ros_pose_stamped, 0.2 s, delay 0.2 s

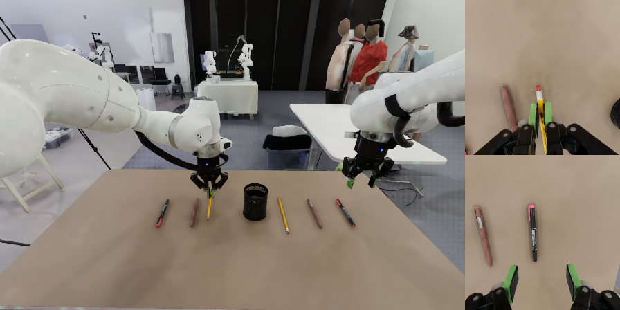R 571 -421 123, -1 0 -100, 0 -100 0, 61. L 617 76 46, 0 -2 -100, 1 -100 2, 6. Camera -9 -8 534, 89 1 -46, 1 -100 0
right_pose: {position: {x: 0.5709, y: -0.4206, z: 0.1232}, orientation: {x: -1.000, y: 0.001, z: 0.004, w: 0.002}}
right_gripper: {position: 0.0607}
left_pose: {position: {x: 0.6173, y: 0.0759, z: 0.0465}, orientation: {x: 1.000, y: 0.004, z: 0.002, w: 0.009}}
left_gripper: {position: 0.0064}

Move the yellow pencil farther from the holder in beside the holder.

right_gripper: {position: 0.0597}
left_pose: {position: {x: 0.6164, y: 0.0265, z: 0.0459}, orientation: {x: 0.997, y: 0.001, z: 0.000, w: 0.079}}
left_gripper: {position: 0.0000}
